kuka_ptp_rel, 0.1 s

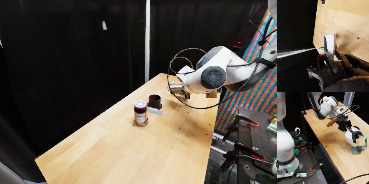R joints 17 11 5 -137 -78 122 52, 525 29 153, 42 -71 -56, -30 48 -83, 33. Camera 351 655 486, 56 -65 -52, -77 -64 -1

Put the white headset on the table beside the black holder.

PTP_REL {A1 -0.36, A2 0.98, A3 -0.40, A4 0.58, A5 -1.29, A6 0.47, A7 0.47}
GRIP(0.0)
